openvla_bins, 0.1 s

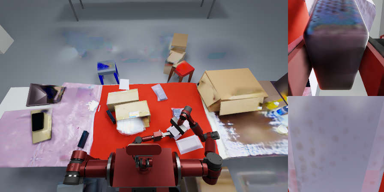R 302 317 1292, 0 55 84, 61 67 -44, 91. L 230 361 1302, 98 -17 12, 0 -55 -84, 34. Camera 1381, 0 -55 -83

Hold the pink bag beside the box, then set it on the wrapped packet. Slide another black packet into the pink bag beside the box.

128 128 128 128 128 128 193 128 128 128 128 128 128 152
